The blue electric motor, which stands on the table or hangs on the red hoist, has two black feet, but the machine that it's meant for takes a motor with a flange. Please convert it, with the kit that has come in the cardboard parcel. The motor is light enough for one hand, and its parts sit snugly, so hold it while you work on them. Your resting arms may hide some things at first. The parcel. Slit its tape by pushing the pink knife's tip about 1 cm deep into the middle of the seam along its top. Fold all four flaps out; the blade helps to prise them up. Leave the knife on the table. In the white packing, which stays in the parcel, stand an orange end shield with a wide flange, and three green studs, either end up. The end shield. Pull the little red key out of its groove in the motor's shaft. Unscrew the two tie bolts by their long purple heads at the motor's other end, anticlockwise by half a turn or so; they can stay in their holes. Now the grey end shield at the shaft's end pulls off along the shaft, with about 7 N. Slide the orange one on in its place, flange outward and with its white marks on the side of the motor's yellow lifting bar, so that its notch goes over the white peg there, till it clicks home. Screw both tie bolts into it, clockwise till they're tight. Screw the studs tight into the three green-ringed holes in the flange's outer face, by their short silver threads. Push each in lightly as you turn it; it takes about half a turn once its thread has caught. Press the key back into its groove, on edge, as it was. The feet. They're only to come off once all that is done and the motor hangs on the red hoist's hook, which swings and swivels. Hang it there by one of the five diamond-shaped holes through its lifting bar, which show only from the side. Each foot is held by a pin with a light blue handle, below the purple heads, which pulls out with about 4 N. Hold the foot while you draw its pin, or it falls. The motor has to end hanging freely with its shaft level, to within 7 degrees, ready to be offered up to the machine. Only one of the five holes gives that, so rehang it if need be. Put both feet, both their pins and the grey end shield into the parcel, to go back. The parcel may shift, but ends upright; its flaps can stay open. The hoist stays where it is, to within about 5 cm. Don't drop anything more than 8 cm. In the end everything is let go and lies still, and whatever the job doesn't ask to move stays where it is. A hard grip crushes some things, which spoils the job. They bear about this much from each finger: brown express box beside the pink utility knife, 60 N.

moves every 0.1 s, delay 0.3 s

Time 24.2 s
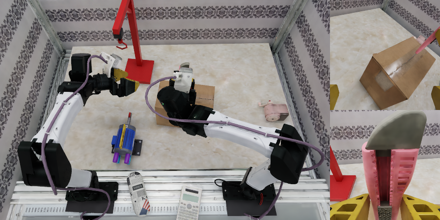C561 R513669379511524597599501488029 L466673379582538543556462427093

R515526515474503501490 L457510469502477521500
R514529514474502501490 L456510469502477521500
R514523507478502500490 L460512473501480519500
R513516500481502500490 L465513478500482516500
R511503491487502499490 L475516487498487512500
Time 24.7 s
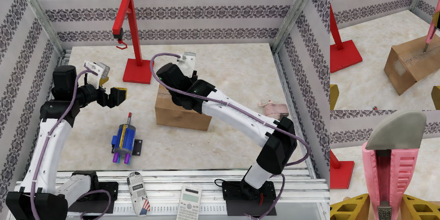C561 R515670387510548587599503486029 L453667368560545566578485440093

R510491486491502498490 L482518492496492508500
R510482478494502498490 L488517495496495505500
R508474474497502498490 L492515496496497504500
R503474467 L493513496497497504500
R500476464 L493512496497497503500
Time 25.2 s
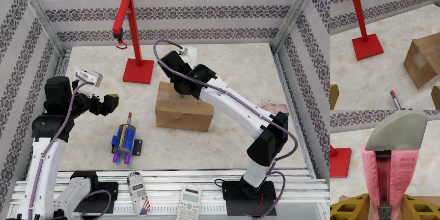C561 R516671388510563577599503485029 L445666362543549576588497452093

R499488461501504499490 L495510496498498503500
R499497461501504499490 L497505497
R503511468502505500490 L498501498
R509519478505507501490
R512523490506508502490
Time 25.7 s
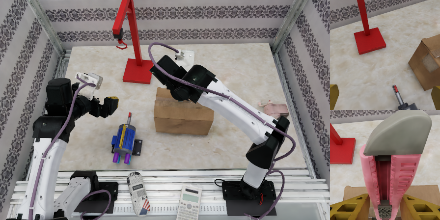C561 R512666374508567574599500489029 L444670362540553575589498454093

R511526495503506501490
R509523499500505498490
R507513500499503498490
R505488500
R505474498502502500490
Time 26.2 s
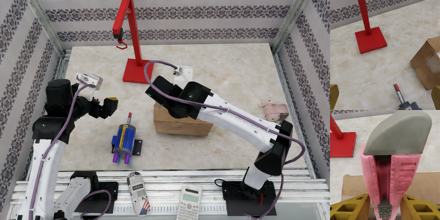C561 R511672366509564576599502486029 L443670361539553575589499454093

R502468497506496500490
R500467497510491499490
R498473496513485498490
R497472497516482498490
R496472498519480499490
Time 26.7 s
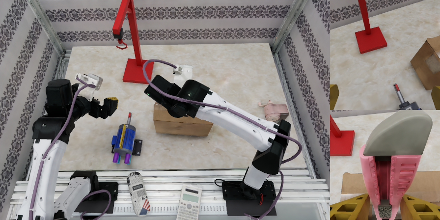C561 R511669366509565576599500487029 L443670361539553575589499454093

R494471499520478499490
R493470501521477500490
R491468502522477501490
R489467502523477502490
R488466501523477504490
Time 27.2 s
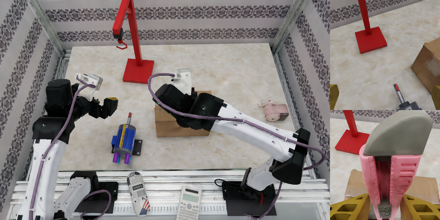C561 R510666362493556583599495512029 L443670361539553575589499454093

R488467500523476505490
R489466499523476506490
R490468498523475507490
R491469497522474508490
R492471496522473508490
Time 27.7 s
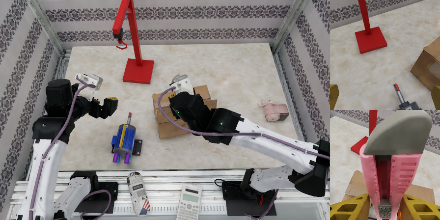C561 R509665359472543586591484538029 L443670361539553575589499454093

R493473494523473507490
R494476492523472506490
R495479490523472505490
R496484488523471504490
R497488487523471503490
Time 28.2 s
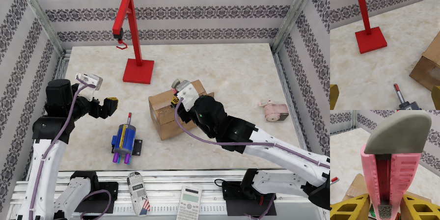C561 R508665358451532581579477557029 L443670361539553575589499454093

R499492485524470502490
R500496485523471501490
R499497485519477500490
R499500485517480499490
R501502486515482499490
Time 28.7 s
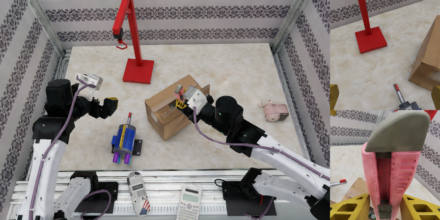C561 R509664356427515566559465573029 L443670361539553575589499454093

R503504487514483499490
R503506487513483499490
R502506488511487499490
R502508488510487498490
R503510489510487498490
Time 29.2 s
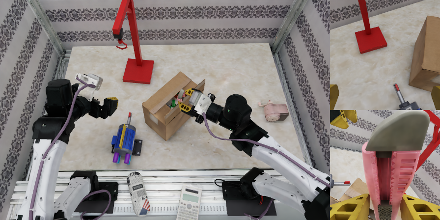C561 R510665355415508553544455578029 L443670361539553575589499454093

R503510490509488498490
R502509491507491499490
R501509491505493499490
R501509493504495499490
R501508494503496499490
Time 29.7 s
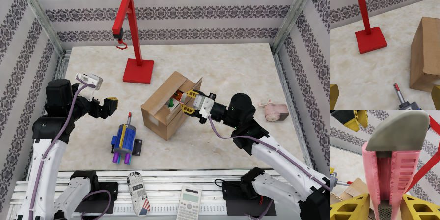C561 R511665354410504544536448578029 L443670361539553575589499454093

R501508494503496499490
R501508495502497499490
R501507496
R501507497
R500506498
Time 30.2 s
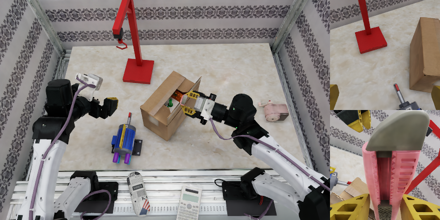C561 R511666353409502541533445577029 L443670361539553575589499454093

R500506498497500499490
R500506499497500499490
R500506499497500499490
R500504499497500499490
R500504499497500499490
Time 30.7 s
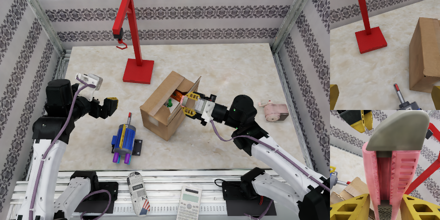C561 R511666352408501540532443576029 L443670361539553575589499454093

R500504499497500499490 L503500501501503499500
R500504499497500499490 L507501501501505499500
R500504499497500499490 L516502501502511497500
R500504499 L524502501504516496500
R500504499 L532503501505522495500
R500504499 L536503501506525495500
R500504500 L539501501507527494487
R500504500 L541500500507528494487
R500504500 L542499499508529493480
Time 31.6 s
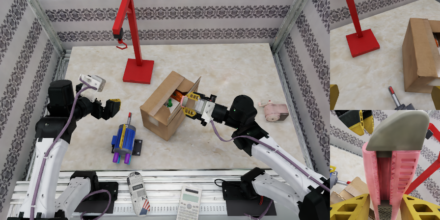C561 R512666352408501540532443575029 L447672362549550572584497445093

R500504500 L542499498508529493487
R500504500 L540500497508528493486
R500504500 L537499496508526494493
R500504500 L531498496507522494500
R500504500 L526497495506519495500
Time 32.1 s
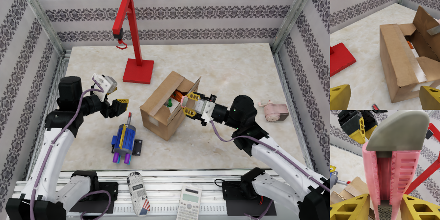C561 R512666352408501540532443575029 L460675363571542557564495424066

R500504500 L522498495505517496500
R500504500 L520499495504515496500
R500504500 L518500495503514497500
R500504500 L516500494503513497500
R500504500 L516500494502512497500
